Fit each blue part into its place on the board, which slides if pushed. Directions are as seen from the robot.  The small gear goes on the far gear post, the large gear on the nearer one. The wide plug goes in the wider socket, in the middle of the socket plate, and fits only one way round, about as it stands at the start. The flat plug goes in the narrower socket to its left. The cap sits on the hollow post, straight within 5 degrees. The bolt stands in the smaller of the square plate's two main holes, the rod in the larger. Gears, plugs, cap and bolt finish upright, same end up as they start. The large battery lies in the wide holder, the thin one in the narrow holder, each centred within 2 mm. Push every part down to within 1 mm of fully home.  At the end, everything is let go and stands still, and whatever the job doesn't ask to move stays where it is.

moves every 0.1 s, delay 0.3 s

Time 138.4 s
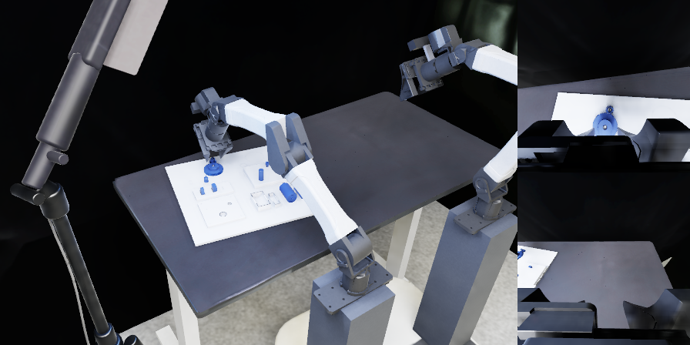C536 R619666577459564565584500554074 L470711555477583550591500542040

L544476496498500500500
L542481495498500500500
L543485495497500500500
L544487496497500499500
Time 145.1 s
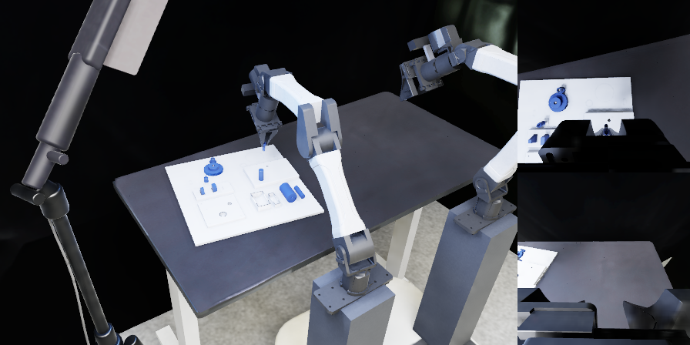C536 R619666577459564565584500554074 L504701553485592536593501537009

L484475460500503500491
L483478462500503500491
L483484461499503499491
L484489458498503498491
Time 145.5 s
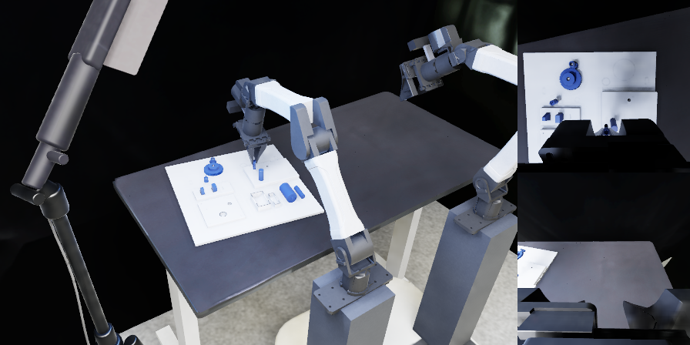C536 R619666577459564565584500554074 L496702538488595527592501539009

L484490457498502498491
L484490458498503498491
L485496462499503499491
L486502466499503499491
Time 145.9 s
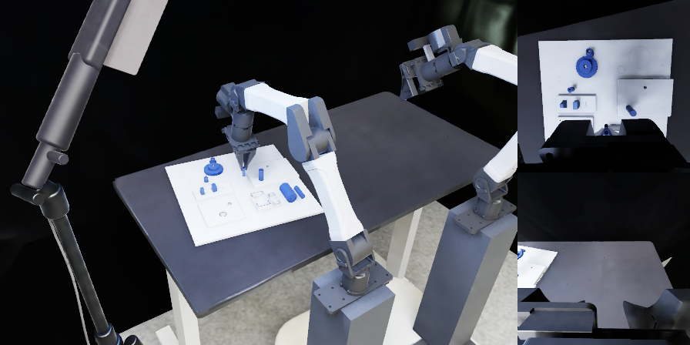C536 R619666577459564565584500554074 L488702525490597523592501539009

L488507472499503499491
L491501486501503501491
L493503496503503502491
L495507501503502502491
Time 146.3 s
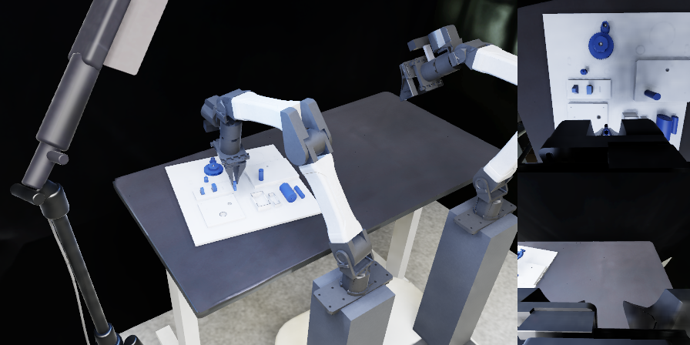C536 R619666577459564565584500554074 L483705512494598517592499539009

L496510501502502501491
L496509502
L497508503
L498510503
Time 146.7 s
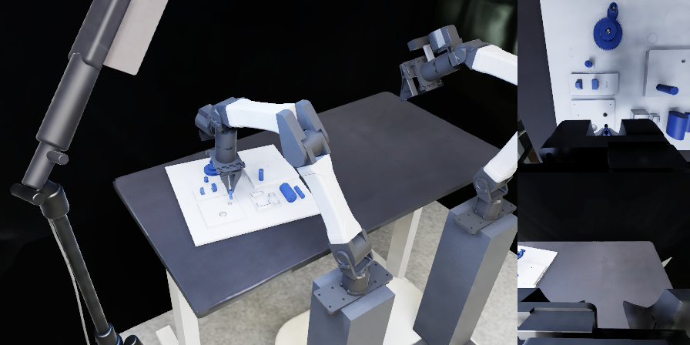C536 R619666577459564565584500554074 L481709510494598517593500537009

L498510503
L497508504
L498509503
L499509502
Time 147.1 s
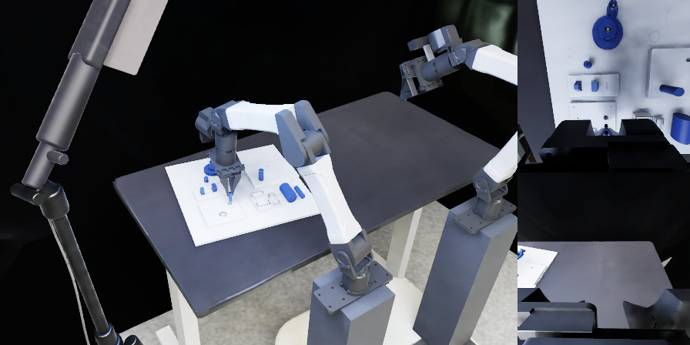C536 R619666577459564565584500554074 L480710510493598518593500536009

L500508501
L501508501
L501508501
L501508501
